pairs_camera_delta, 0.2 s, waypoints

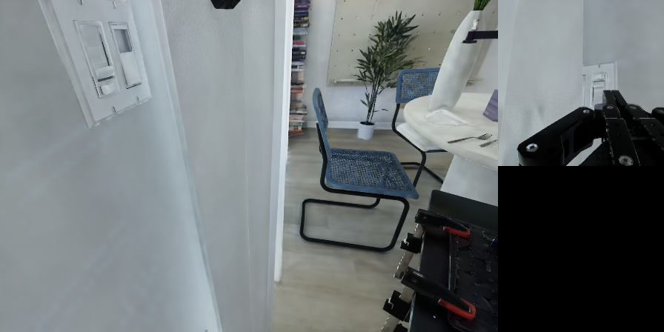R -12 -105 134, -66 25 71, -57 44 -69, 0. Camera 433, -2 -86 -52

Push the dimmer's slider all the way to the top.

position x=-54 y=-5 z=+23 rotation rx=+0.6 ry=+0.7 rz=+1.2 grip=+1
